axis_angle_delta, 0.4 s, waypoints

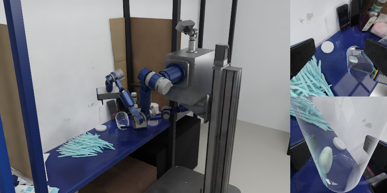R 433 128 89, 84 52 -16, 49 -57 66, 83. L 482 195 243, 49 -50 -71, -69 -72 3, 85. Camera -718 1445 906, 55 -76 -34, -81 -59 0

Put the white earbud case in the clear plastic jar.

right position: 0.0 -0.1 -0.3; rotation: 0.83 0.52 -0.17 32.2; gripper: 4.3
left position: 0.0 0.0 0.0; gripper: 8.6
